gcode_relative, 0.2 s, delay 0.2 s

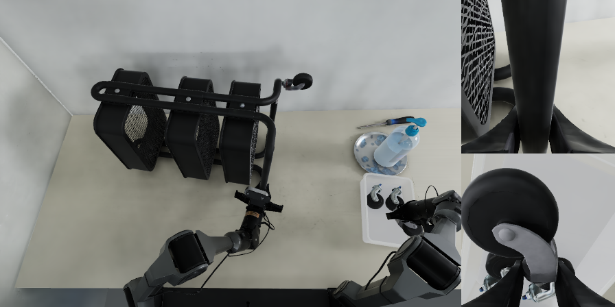R 258 -516 94, 17 6 -98, -19 98 3, 28. L 359 -71 82, 88 -29 -37, -32 -95 -2, 23. Camera 12 4 1034, 45 4 -89, 1 -100 -4

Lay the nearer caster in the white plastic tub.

T1 G91 G1 X0.3 Y0.6 Z-11.8 A0.2 B0.1 C-0.7 S0.0
T2 G91 G1 X-2.0 Y1.0 Z0.0 A0.0 B0.0 C0.0 S0.0
